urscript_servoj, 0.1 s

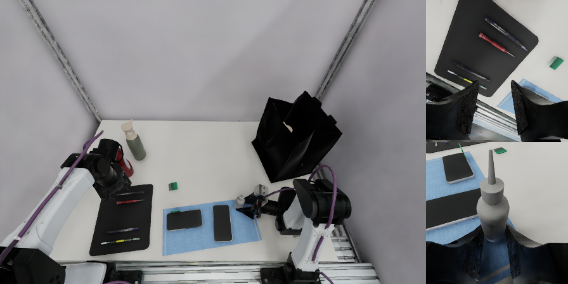R joints -2 115 15 74 -74 -22, 260 -152 26, 27 96 -11, 96 -27 -3, 33. L joints -5 81 70 -65 -14 -42, 267 304 151, 26 21 -94, 64 -77 0, 49. Camera -49 -19 842, 62 -3 -79, -2 -100 2
servoj([-0.0285, 2.0039, 0.2651, 1.2993, -1.3000, -0.3918]) # right
rq_move(157) # right
servoj([-0.0788, 1.4195, 1.2290, -1.1374, -0.2482, -0.7415]) # left
rq_move(109) # left

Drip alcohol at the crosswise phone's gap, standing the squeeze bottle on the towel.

servoj([-0.0384, 2.0211, 0.2675, 1.3168, -1.2707, -0.4081]) # right
rq_move(255) # right
rq_move(107) # left
